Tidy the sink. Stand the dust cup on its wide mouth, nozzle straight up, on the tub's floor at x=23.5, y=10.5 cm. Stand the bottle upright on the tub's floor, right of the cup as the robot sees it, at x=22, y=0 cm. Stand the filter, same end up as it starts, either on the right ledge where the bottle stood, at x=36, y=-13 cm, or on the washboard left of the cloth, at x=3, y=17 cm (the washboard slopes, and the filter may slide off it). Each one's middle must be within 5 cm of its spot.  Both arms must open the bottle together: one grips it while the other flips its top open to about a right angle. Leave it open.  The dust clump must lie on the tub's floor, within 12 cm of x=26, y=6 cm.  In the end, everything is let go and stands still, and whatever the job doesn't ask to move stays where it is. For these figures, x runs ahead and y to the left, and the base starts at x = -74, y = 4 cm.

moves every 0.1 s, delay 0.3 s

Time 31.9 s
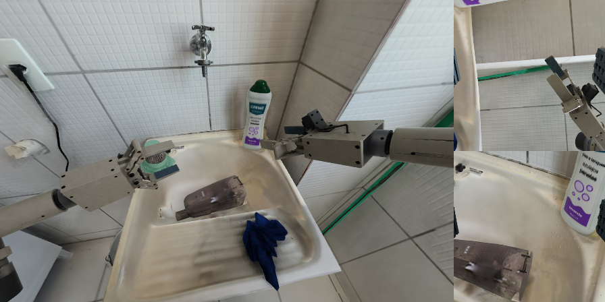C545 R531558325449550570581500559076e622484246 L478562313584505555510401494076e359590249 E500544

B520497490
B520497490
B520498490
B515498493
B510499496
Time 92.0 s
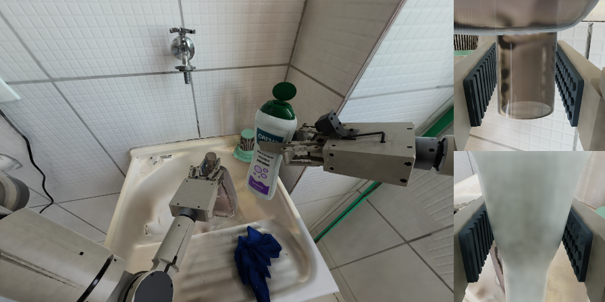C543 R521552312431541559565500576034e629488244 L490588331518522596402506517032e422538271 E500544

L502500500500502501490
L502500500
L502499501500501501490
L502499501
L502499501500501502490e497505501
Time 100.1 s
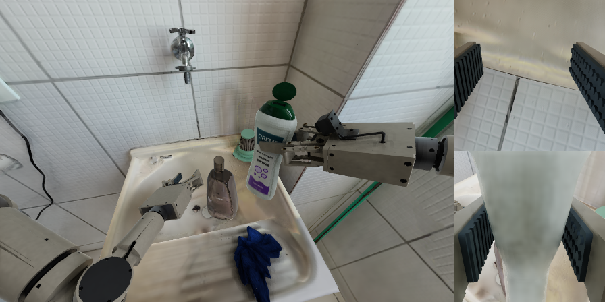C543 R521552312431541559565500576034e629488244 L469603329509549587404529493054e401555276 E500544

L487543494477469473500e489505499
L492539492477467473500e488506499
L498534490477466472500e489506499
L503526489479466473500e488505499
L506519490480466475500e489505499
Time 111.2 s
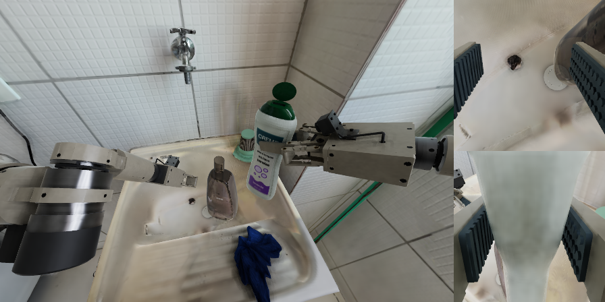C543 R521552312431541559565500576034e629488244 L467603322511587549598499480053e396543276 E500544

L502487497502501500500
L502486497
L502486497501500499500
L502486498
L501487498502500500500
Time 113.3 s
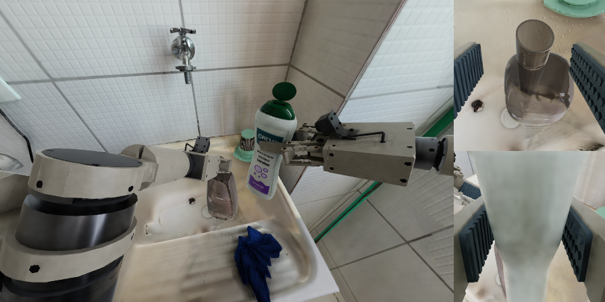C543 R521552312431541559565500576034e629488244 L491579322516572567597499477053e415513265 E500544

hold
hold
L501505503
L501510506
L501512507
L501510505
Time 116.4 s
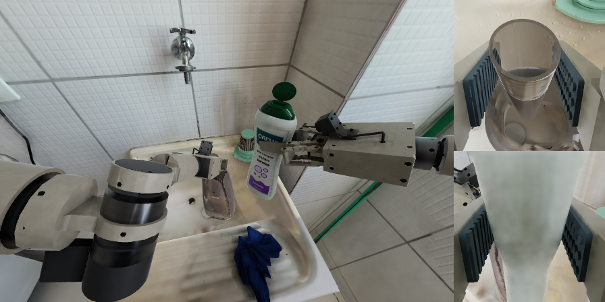C543 R521552312431541559565500576034e629488244 L490589330514571569598500480032e417519267 E500544

L491499497500498500490
L488499496500497500490
L487499496500497501490
L487499496500497501490
L491499497
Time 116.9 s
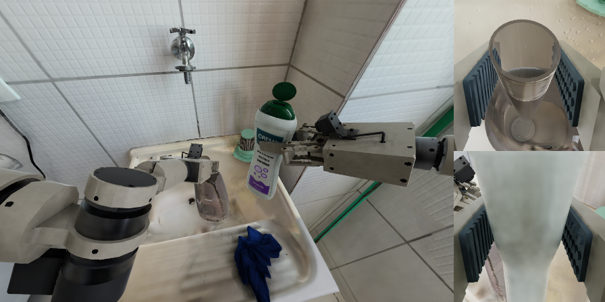C543 R521552312431541559565500576034e629488244 L484589328511571570599499485032e413517267 E500544

L492499497501498500490
L490499496501497500490
L490499497
L492499498500498500490
L492499497
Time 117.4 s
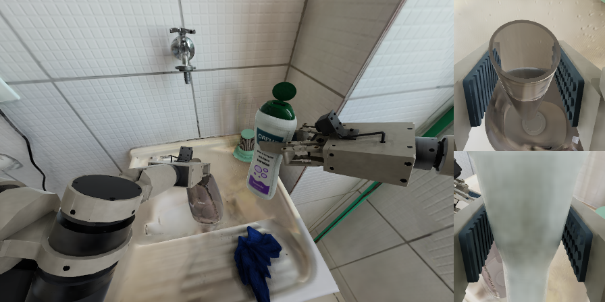C543 R521552312431541559565500576034e629488244 L477589326507571570600500490032e411515267 E500544

L493499497500498500490
L495498499
L496498499
L495499498500499500490
L495499499
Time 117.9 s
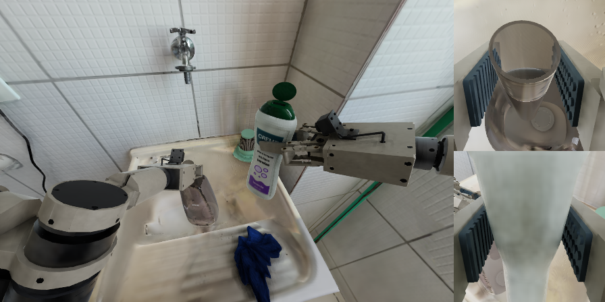C543 R521552312431541559565500576034e629488244 L473589324504571570600500494032e409514267 E500544

L496499499501499500490
L496499499
L497499499
L497499499500499501490
L497499500
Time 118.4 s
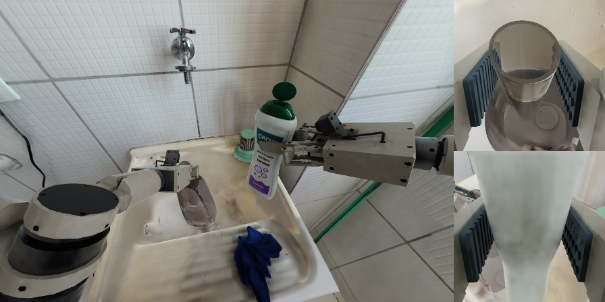C543 R521552312431541559565500576034e629488244 L470589323503571570600499496032e407514267 E500544

L498498500
L498499499500499500490
L498499499
hold
L499499500
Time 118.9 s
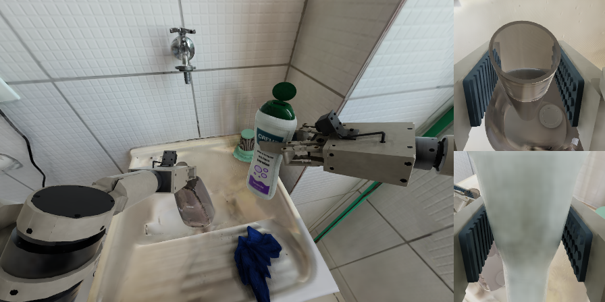C543 R521552312431541559565500576034e629488244 L468590323502571570600500497032e406513267 E500544

L498499500
L498499500501499500490
L498499499
L498499499
L498498500
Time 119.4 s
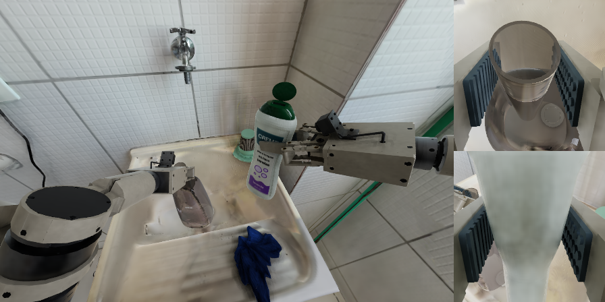C543 R521552312431541559565500576034e629488244 L467590322501571570600500498032e406513267 E500544

L498498500
Le499505503
Le500505503
hold
hold
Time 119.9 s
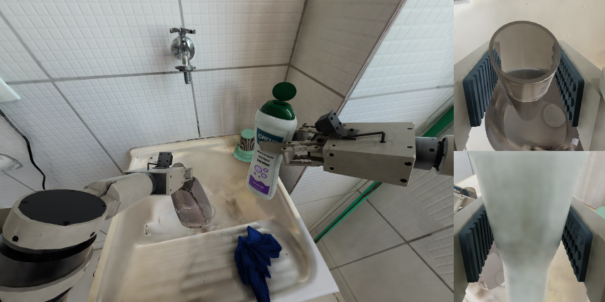C543 R521552312431541559565500576034e629488244 L466589322501571571600500499032e405513267 E500544

hold
L500504500
L500510500
L500510500
L500507500
L500503500500499500531
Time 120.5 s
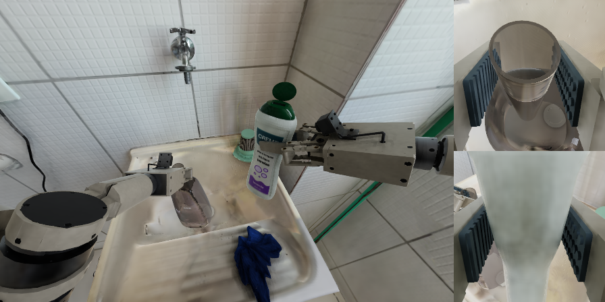C543 R521552312431541559565500576034e629488244 L466591322501571571600500499032e405515268 E500544

L500501500500499500531
L500500500500500500527
L500500500500500500509
hold
hold
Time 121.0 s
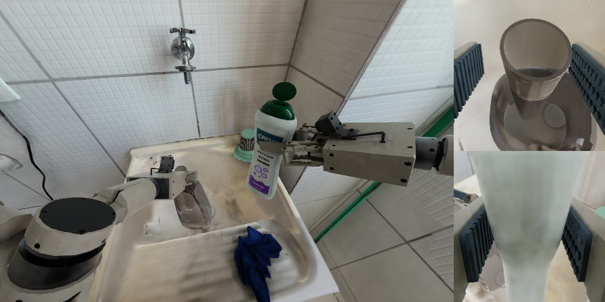C543 R521552312431541559565500576034e629488244 L466593322500571571600500499057e406516269 E500544

hold
L500494497
L500489494
L500488493
L500489493
L500489494500500500514
L499488495500500500514
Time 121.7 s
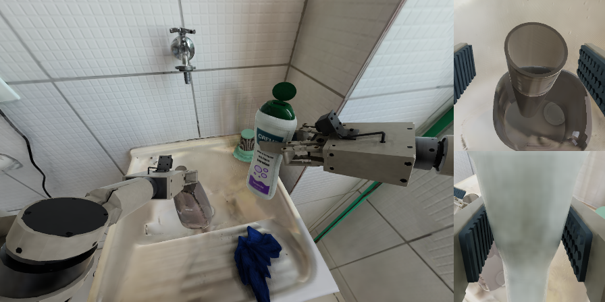C543 R521552312431541559565500576034e629488244 L466591321500571571600500500062e405515268 E500544

L498487495500500500510
L498487494
L499492496e497500501
L499492497e497501501
L499489495
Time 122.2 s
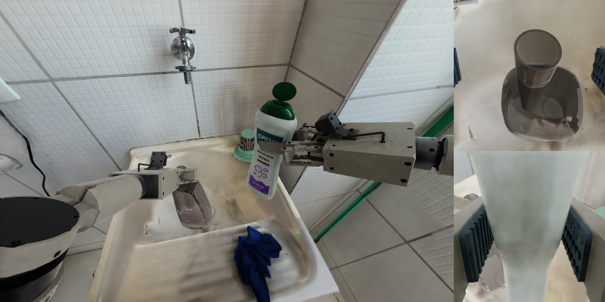C543 R521552312431541559565500576034e629488244 L465584317500571570600500500075e404511266 E500544

L498487495
L498487495
L499491497
L500497499
hold
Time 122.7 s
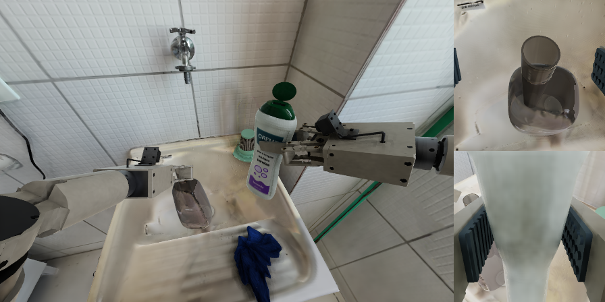C543 R521552312431541559565500576034e629488245 L464578315500571570600500500075e403509265 E500544

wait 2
R498503502e500504505
R494511507501499500490e497510515
R488523512501497499490e492518526
R483535516501497499490e487528535
R479544517502497499490e484538541
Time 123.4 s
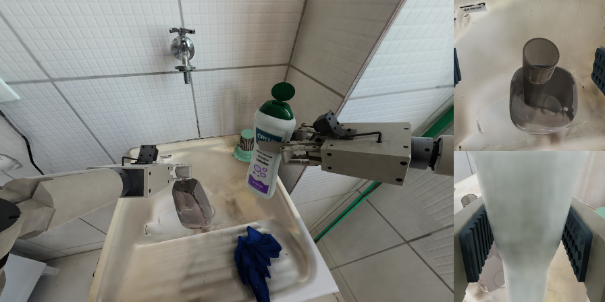C543 R520553313430541559565500576034e628491247 L464577314500571571600500500075e402508264 E500544

R476552514502497499490e482547542
R475556510502498500490e480554539
R475559505501498500490e480559534
R476557500e482560527
R478551497501499501490e483557520
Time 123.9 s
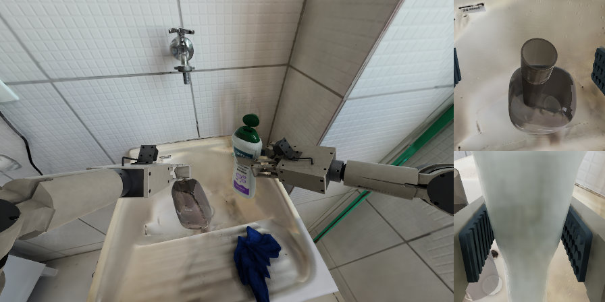C543 R509575321428539558561495579034e621509266 L464577314500571571600500500075e402508264 E500544

R482544495e485550513
R487534494e489538507
R492519496e493522503
R497506498e497508501
hold
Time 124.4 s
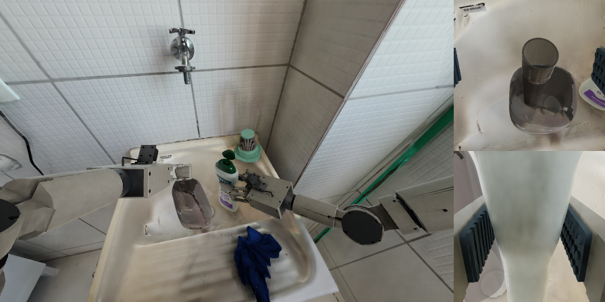C543 R498602322427537557559494580033e612537278 L464577314500571571600500500075e402508264 E500544

hold
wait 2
R500506500500501500490
R500511500
R500511500
R500509500
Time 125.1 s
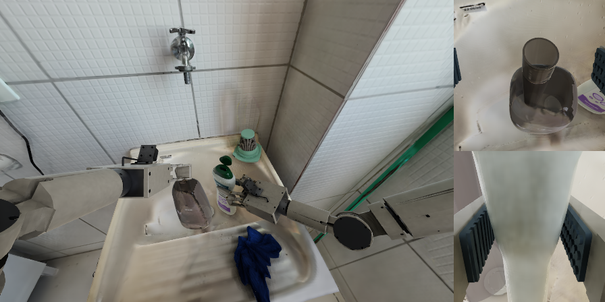C543 R497606321427537557560494580033e611543279 L464577314500571571600500500075e402508264 E500544

R500506500
R500505500
R500502500500500501540
R500500500500500501540
R500500500500500500538
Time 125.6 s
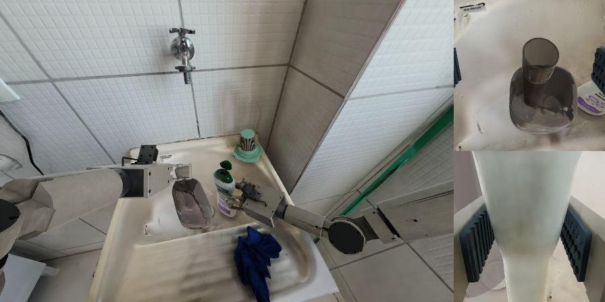C543 R497611321427538557560494580033e610547279 L464577314500571571600500500075e402508264 E500544

R500500500500500500520
R500500500500500500505
hold
hold
hold
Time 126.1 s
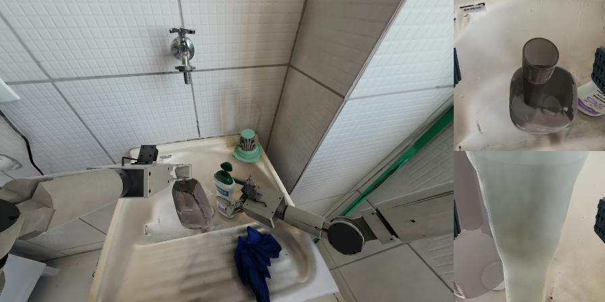C543 R497611321427537557560494580075e611548279 L464577314500571571600500500075e402508264 E500544

R505497497
R509494493
R510494493
R509494493
R509493493
R509493493
R509493494
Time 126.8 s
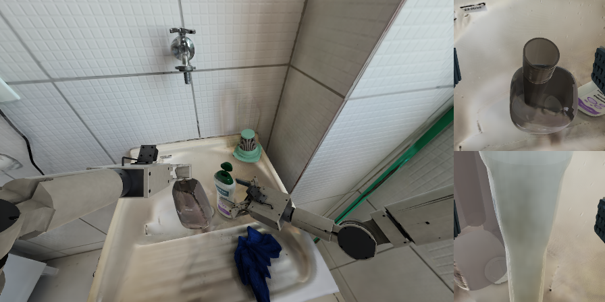C543 R500609318427537557560495580075e613545278 L464577314500571571600500500075e402508264 E500544

R508493494
R507491495
R506489496
R506488496
R506489496
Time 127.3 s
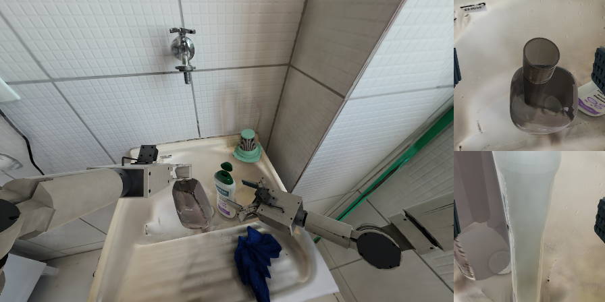C543 R505605314427537557560495580075e617541278 L464577314500571571600500500075e402508264 E500544

R505489496
R504487497
R503487498
R503488498
R502493499
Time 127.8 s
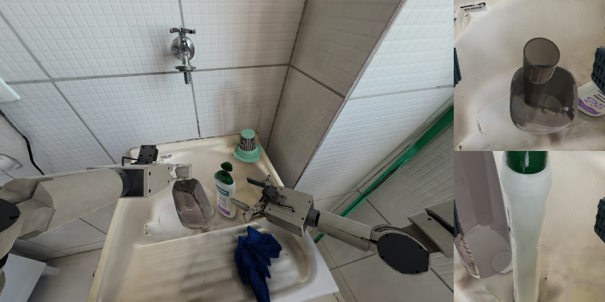C543 R508598312427537557560495580075e621536276 L464577314500571571600500500075e402508264 E500544

R501498500
hold
hold
hold
hold
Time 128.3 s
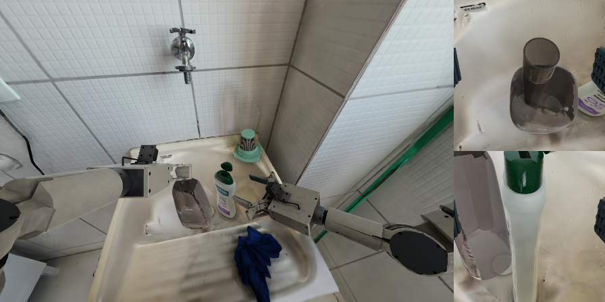C543 R509595312427537557560495580075e622532275 L464577314500571571600500500075e402508264 E500544

hold
hold
hold
hold
hold
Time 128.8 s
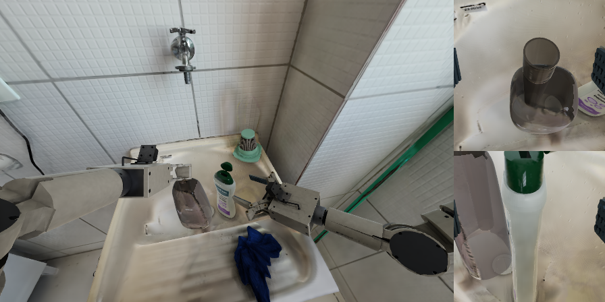C543 R509595312427537557560494580075e622532275 L464577314500571571600500500075e402508264 E500544

hold
hold
hold
hold
hold
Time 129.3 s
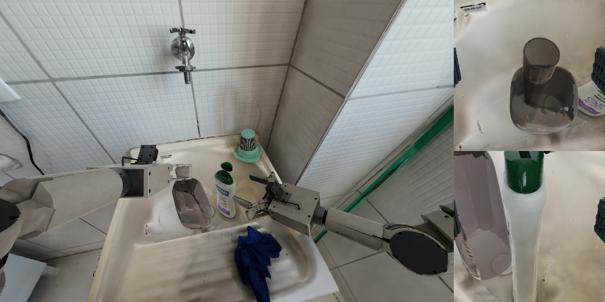C543 R509595312427537557560494580075e622532275 L464577314500571571600500500075e402508264 E500544

done
